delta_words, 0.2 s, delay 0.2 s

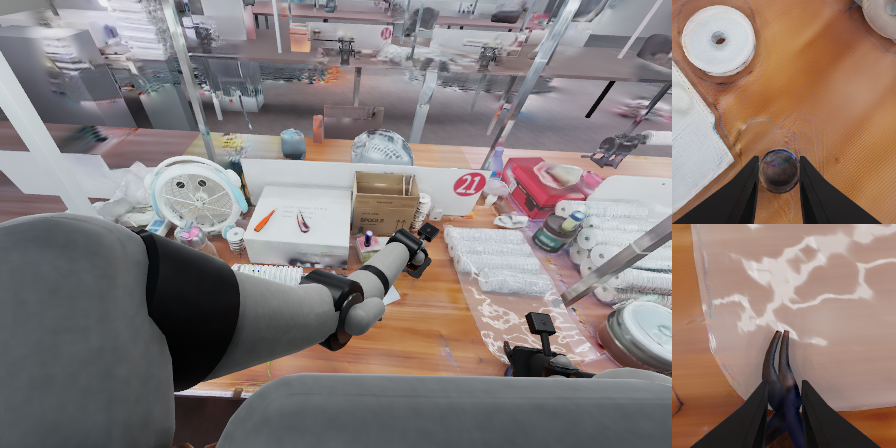R 453 665 228, 7 85 53, 99 -1 -12, 21. L 255 648 479, 42 83 37, 69 -3 -73, 25. Base. Camera 689, 3 71 70, 100 -4 0

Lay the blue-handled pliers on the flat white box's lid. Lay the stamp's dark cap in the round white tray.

R left 51 up 46 away 35 ccw 3 close 13 L left 61 up 74 away 18 tipaway 1 ccw 5 tipleft 1 close 11 B500500499
